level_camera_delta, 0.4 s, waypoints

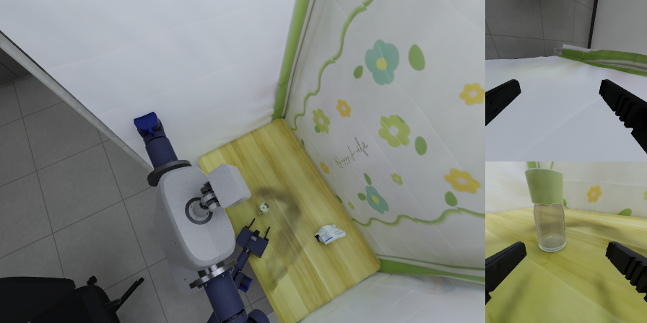R 97 1383 122, 49 20 85, 87 -2 -50, 82. L -247 980 621, 52 82 23, 73 -57 39, 82. Camera 1429, 0 95 33, 100 0 0

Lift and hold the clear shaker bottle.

R478496508501498500500 L500500500500500500500
